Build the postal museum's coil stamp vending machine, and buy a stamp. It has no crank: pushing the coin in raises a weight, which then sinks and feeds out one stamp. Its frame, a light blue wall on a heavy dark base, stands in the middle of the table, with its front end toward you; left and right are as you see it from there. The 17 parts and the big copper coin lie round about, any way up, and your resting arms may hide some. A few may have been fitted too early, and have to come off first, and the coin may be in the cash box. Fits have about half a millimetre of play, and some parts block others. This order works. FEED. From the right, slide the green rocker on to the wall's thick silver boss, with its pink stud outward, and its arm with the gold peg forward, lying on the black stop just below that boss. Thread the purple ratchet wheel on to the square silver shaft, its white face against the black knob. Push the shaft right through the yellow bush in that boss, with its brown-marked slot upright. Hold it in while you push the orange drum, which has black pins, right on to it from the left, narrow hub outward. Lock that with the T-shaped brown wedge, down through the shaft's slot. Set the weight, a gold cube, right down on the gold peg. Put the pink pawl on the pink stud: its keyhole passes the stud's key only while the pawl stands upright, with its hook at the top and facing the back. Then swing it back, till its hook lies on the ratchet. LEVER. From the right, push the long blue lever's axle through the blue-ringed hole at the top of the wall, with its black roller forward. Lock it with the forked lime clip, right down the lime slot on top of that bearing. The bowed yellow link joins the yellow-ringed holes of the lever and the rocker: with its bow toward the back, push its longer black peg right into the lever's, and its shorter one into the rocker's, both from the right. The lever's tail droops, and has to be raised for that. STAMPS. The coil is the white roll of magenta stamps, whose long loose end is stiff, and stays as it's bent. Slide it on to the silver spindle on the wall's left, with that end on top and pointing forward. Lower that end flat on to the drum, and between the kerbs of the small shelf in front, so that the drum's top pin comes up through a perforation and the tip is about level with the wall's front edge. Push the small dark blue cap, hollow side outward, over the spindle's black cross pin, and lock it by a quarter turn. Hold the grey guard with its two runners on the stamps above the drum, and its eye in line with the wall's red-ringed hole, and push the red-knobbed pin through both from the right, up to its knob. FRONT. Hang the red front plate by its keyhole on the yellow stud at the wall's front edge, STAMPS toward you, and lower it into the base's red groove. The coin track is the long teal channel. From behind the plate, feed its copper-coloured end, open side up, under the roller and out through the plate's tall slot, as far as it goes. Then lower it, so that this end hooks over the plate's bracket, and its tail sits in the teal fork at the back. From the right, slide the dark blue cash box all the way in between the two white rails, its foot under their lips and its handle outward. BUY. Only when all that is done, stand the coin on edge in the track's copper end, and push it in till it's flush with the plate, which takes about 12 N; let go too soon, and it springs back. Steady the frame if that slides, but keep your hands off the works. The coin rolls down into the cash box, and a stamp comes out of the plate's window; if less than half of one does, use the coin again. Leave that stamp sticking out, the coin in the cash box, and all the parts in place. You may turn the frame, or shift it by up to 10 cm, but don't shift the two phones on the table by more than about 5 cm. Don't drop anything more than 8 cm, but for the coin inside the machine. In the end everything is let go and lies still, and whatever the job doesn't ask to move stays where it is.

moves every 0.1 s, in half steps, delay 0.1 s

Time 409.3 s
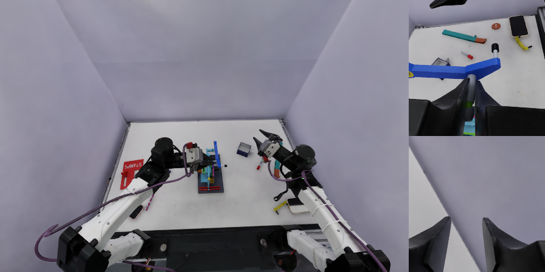C552 R553637360429494570544419538039 L511640329599510511509522403010

R385480435595438461500
R391486420597442465500
R395494410596444469500
R408504414585450475500
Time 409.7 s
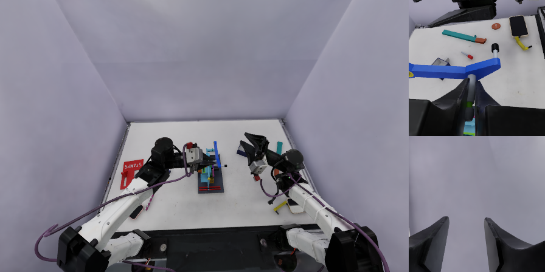C552 R537638353410486541520403511044 L511640329599510511509522403010

R417512422574458481500
R422510443549468488500
R421508461528476492500
R443502477513486496500
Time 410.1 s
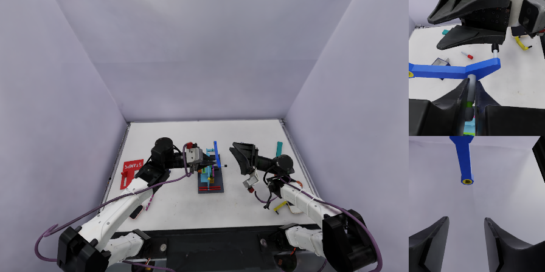C552 R525640343403485517512402483044 L511640329599510511509522403010

R465498492507494497500
R485492504
R491490509
R491492509
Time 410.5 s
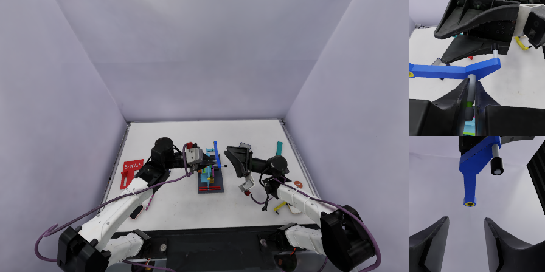C552 R521641340402486512511403478044 L511640329599510511509522403010

R491492509
R493494507
R495502507
R497506506
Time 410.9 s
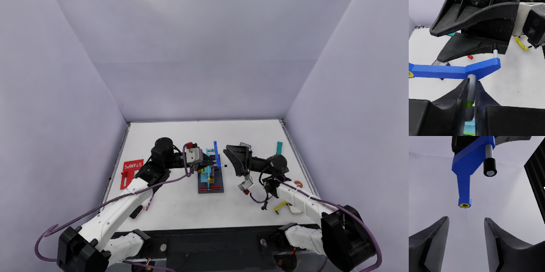C552 R520639340402486512511403477044 L511640329599510511509522403010

R499506504
hold
hold
hold
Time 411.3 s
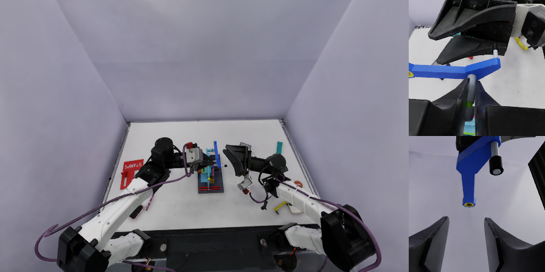C552 R519640341402487513511403479044 L511640329599510511509522403010

hold
R483496503500500500500
R469496505500502500500
R462496508
R466500509
R476502512498506500500
R480500509
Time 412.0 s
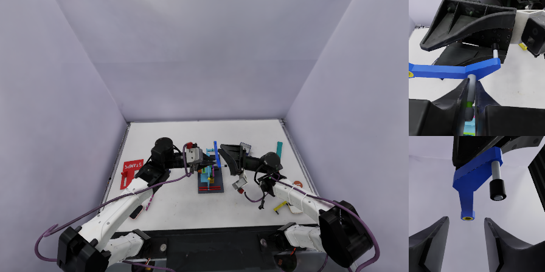C552 R514640341402487512511403479044 L511640329599510511509522403010

R485498506
R487498504
R485496504
R483496503500500500500
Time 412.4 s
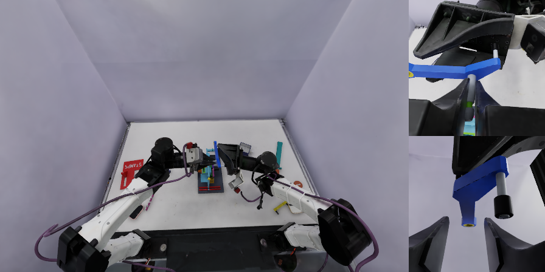C552 R511640342402487514510403480044 L511640329599510511509522403010

R482496501
R489498502
R494500501
hold
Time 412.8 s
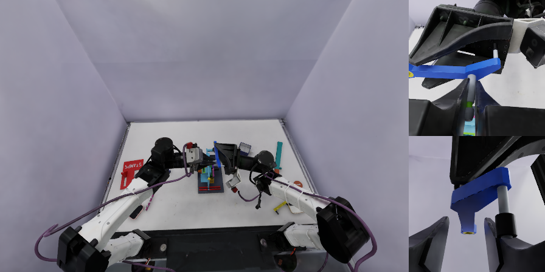C552 R509639342402487513510403480044 L511640329599510511509522403010

hold
R500498498502498500460
R498498498502498500460
R498498498502498500470
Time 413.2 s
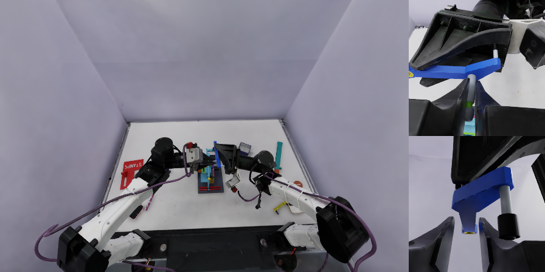C552 R509639343402487514510403480022 L511640329599510511509522403010

R500498498502498500489
R500498498502498500489
R500498498502498500489
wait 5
L500500500
L500502500
L500502500500500500524
L500502500500500500524
L500502500500500500522
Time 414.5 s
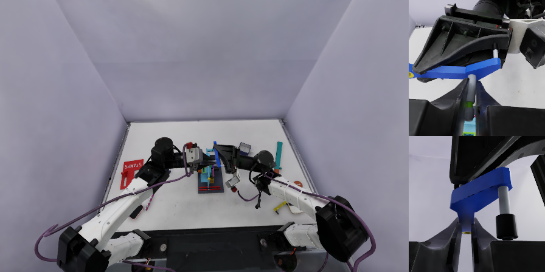C552 R508639342402487513510403480012 L510640329599510511509522403021

hold
hold
hold
hold
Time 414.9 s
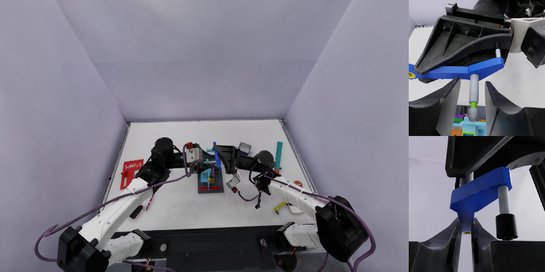C552 R508639342402487511511403479012 L510641329599510511509522403033

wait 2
L492498497500502500500
L483500491498504502500
L469500489
L456498485
L446494483498502502500
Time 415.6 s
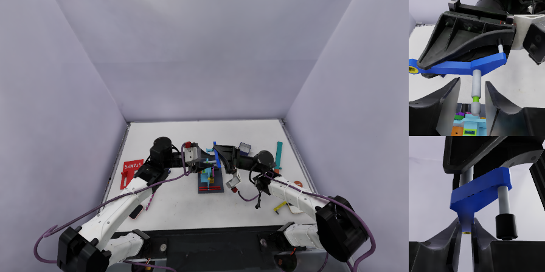C552 R508639342402487512511403479012 L508641330599510512510521403033

L442486481502502500500
L461488480
L479494478500506500500
L493500479498506502500
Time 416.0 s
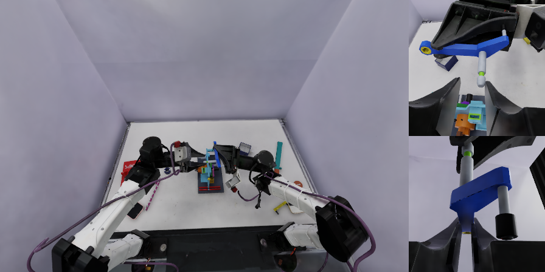C552 R508639342402487513511403479012 L501639330599509514512523403033

L495502483498506502500
L494502485
L496500485
L496500487
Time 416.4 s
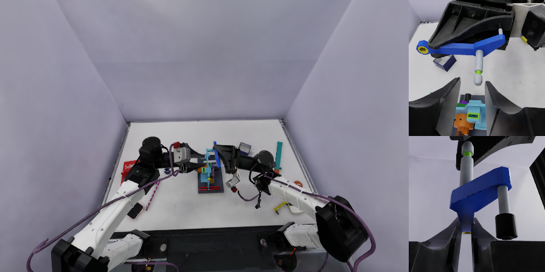C552 R508639342402487513511403479012 L501640329599510512510523403033

L498498489
L497498493
hold
hold
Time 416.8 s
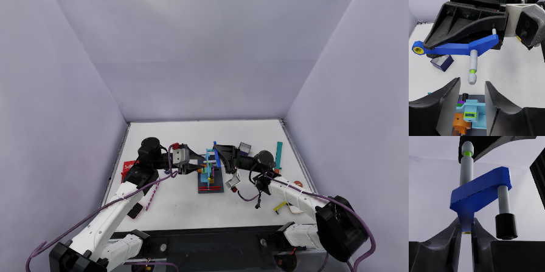C552 R508639342402487513511403479013 L500639327599510511509522403033

hold
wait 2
L478504511493490503500
L455508517489480504500
L426508535483458507500
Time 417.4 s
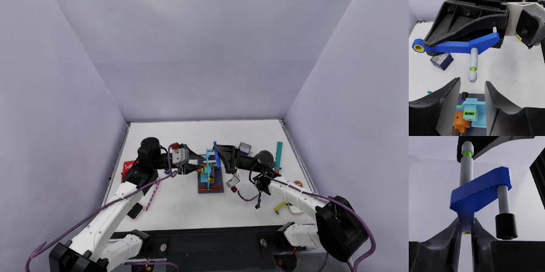C552 R508639342402487513511403479013 L499640328599511513510521403033

L410506546478442509500
R507526509492500497490 L392508554474424508500
R515552521487500494490 L377512559468412507500
R529596535477500490490 L362512553467404505500
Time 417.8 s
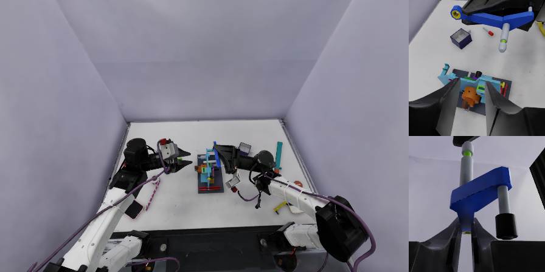C552 R508639342402487512511403479013 L485640334592516537534516407033

R541640549466502486490 L353514545467400505500
R551672549454502485490 L345514532467398501500
R556674539450502486490 L341512519470396499500
R559660524451502490490 L336508502474396498500
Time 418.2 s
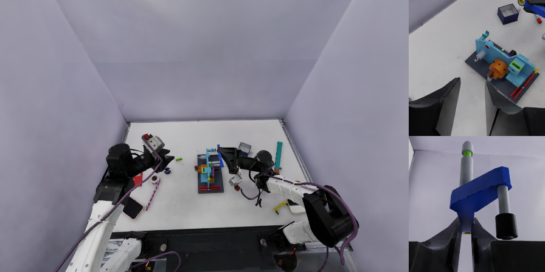C552 R515657350401496516503400493013 L464642339566526571572506431033

R560652516452504494490 L334504488478396497500
R548634506456504497490 L335500469482396497500
R536618500460506498490 L337496456485394495500
R502576490472502500490 L353492446488402496500
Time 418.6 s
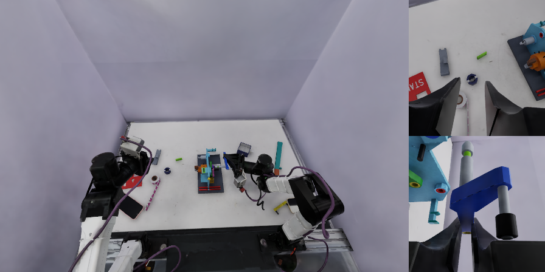C552 R524680354402504521499401515013 L441644336527535590596502471033

R473546481480496501490 L366486440494408497500
R470526483488496500490 L393478446500426498500
R478520486490498500490 L414470454504440499500
R491516494490500500490 L444470473506460499500
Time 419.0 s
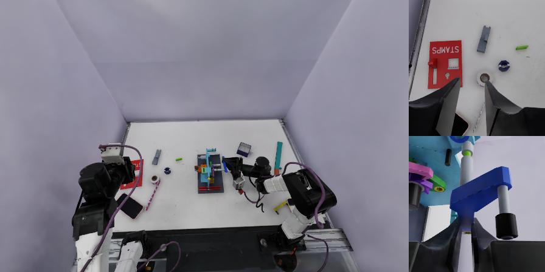C552 R522685353402506519498402522013 L423646328491540591600501510033

R500518498490502500490 L465468488506474499500
R500518498490502500490 L480470499508484499500
R500518498490502500490 L486470502508488499500
R498516498492502499490 L487468504508490499500
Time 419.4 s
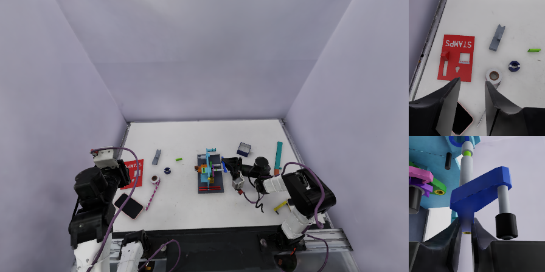C552 R521685353402506520499403523013 L419645324482540590598501519033

R499512496494500499490 L487468504508490499500
R499508496 L489470506508492501500
R499508494 L491484507506494501500
R499506494 L495494505
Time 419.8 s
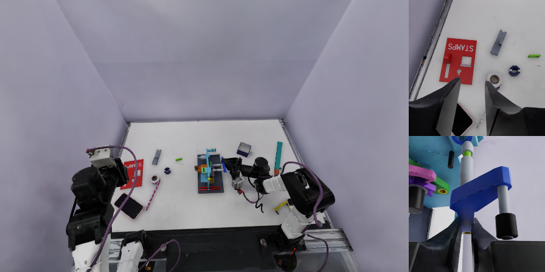C552 R521687353402506520499403525013 L418642324479538590597500523033

R499504496 L497496506
L499494506
L501496506
L501496504
